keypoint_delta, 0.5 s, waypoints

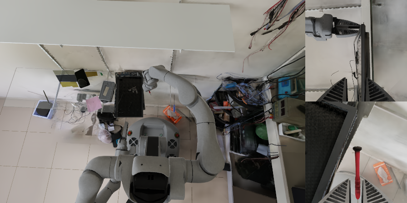R -33 1244 523, -7 99 15, 92 0 39, 19. L -191 1229 245, 11 0 99, -4 100 0, 30. Camera 1269, 0 95 32, 100 0 0

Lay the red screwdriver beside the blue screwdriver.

R502506499496500500505499503 L500500500500504500500495500
